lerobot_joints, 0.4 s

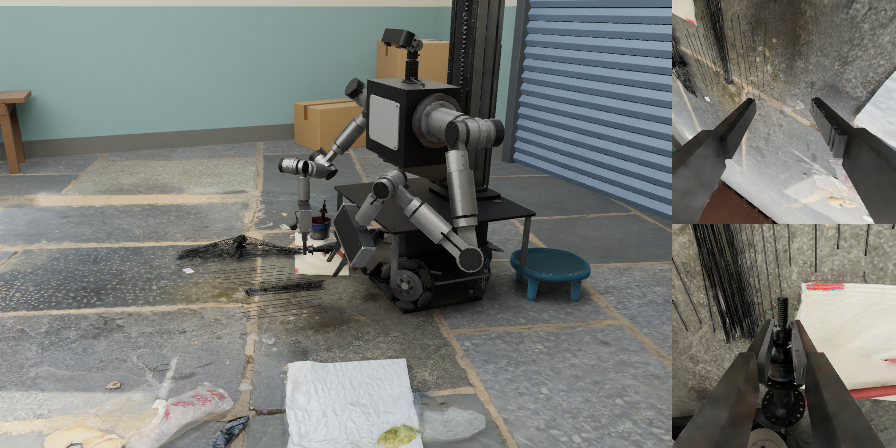R joints 125 -70 -131 -94 40 105 56, 284 -232 108, 2 5 -100, -23 -97 -6, 13. L joints -92 -67 120 -139 -34 94 125, 345 241 255, 26 -48 -84, -1 87 -50, 46. Camera 862 1675 937, -32 -88 -34, -94 34 0
{"right_j1.pos": 125.0, "right_j2.pos": -70.2, "right_j3.pos": -130.7, "right_j4.pos": -94.4, "right_j5.pos": 39.6, "right_j6.pos": 105.3, "right_j7.pos": 55.9, "right_grip.pos": 14, "left_j1.pos": -91.6, "left_j2.pos": -67.2, "left_j3.pos": 119.7, "left_j4.pos": -139.3, "left_j5.pos": -33.6, "left_j6.pos": 94.1, "left_j7.pos": 125.3, "left_grip.pos": 50}

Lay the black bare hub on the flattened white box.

{"right_j1.pos": 117.8, "right_j2.pos": -60.3, "right_j3.pos": -131.1, "right_j4.pos": -94.2, "right_j5.pos": 39.0, "right_j6.pos": 96.4, "right_j7.pos": 52.6, "right_grip.pos": 0, "left_j1.pos": -91.4, "left_j2.pos": -67.3, "left_j3.pos": 119.9, "left_j4.pos": -139.4, "left_j5.pos": -33.5, "left_j6.pos": 94.1, "left_j7.pos": 125.3, "left_grip.pos": 51}
